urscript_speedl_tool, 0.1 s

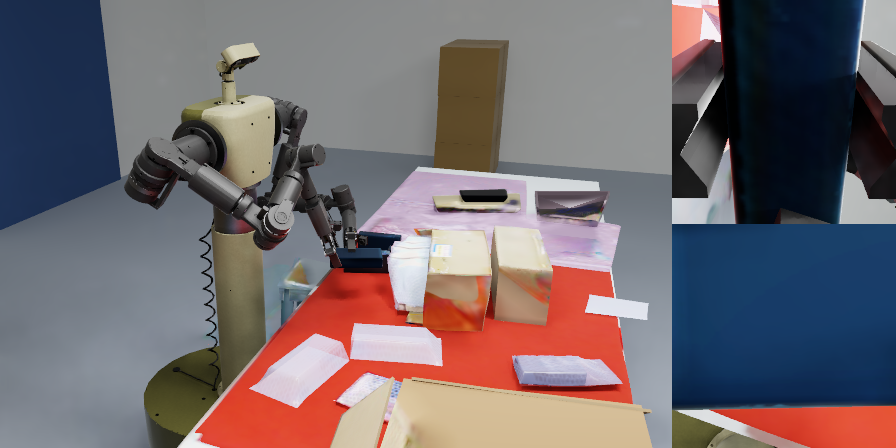R 5 759 1771, 36 93 7, 1 7 -100, 72. L 47 753 1785, 1 7 -100, 1 -100 -7, 34. Camera 896, 0 34 94, 100 0 0

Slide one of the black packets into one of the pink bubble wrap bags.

speedl(in_tool([-0.004, 0.001, 0.001, 0.00, 0.00, 0.00]), a=5) # right
rq_move(154) # right
speedl(in_tool([0.000, 0.000, 0.000, 0.00, 0.00, 0.00]), a=5) # left
rq_move(93) # left
